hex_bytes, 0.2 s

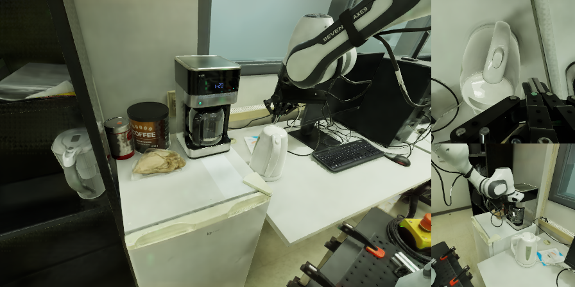R 242 331 684, -4 98 21, -99 -1 -11, 0. Camera 659, 4 55 84, 100 -7 0

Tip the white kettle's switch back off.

7EB79582A82C8288A2FFF
